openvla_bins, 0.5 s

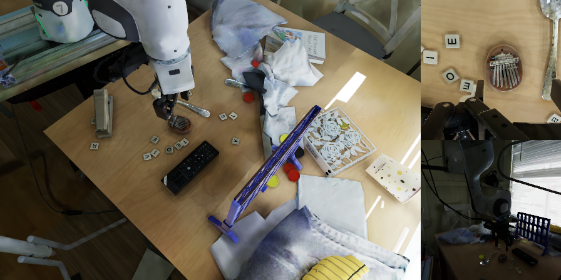R -85 -84 711, -1 46 89, 47 -78 41, 72. Camera 676, 2 -46 -89

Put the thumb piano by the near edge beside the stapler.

128 128 128 128 129 128 205
